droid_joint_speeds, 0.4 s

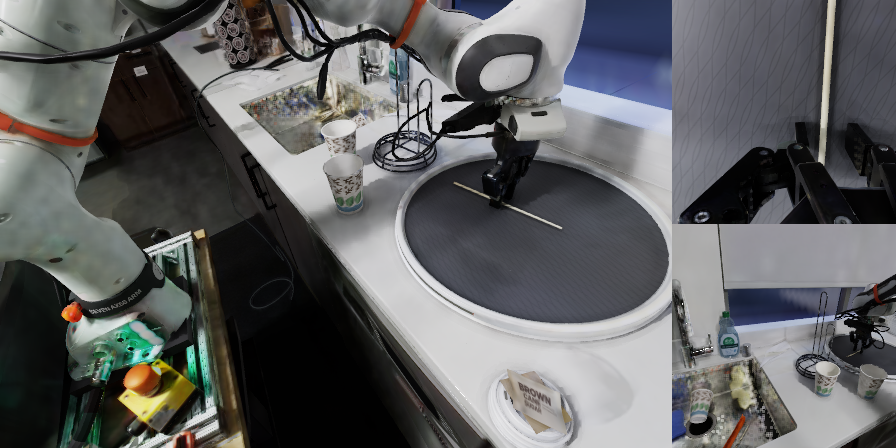R joints -2 44 -11 -83 9 126 59, 702 -132 223, -3 0 -100, 96 26 -3, 31. Camera 264 -495 676, 19 71 -67, 90 -40 -16

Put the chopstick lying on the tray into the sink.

[0.00, -0.01, 0.00, -0.01, -0.01, 0.02, 0.00, 1.00]
